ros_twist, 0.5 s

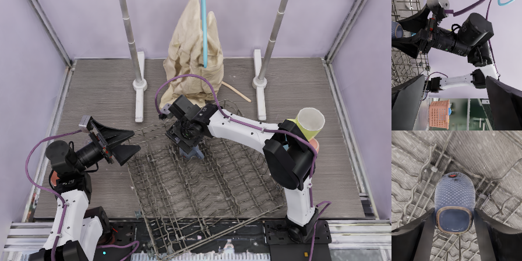R 289 34 86, 28 34 -90, 81 -59 3, 53. L 219 192 241, 61 -79 0, 1 1 100, 88. Camera -167 -4 977, 49 1 -87, -1 -100 -2

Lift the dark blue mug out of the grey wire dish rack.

right_twist: {linear: {x: -0.024, y: -0.051, z: 0.123}, angular: {x: 0.75, y: 0.26, z: -0.36}}
right_gripper: {position: 0.012}
left_twist: {linear: {x: 0.000, y: 0.000, z: 0.000}, angular: {x: 0.00, y: 0.00, z: 0.00}}
left_gripper: {position: 0.089}
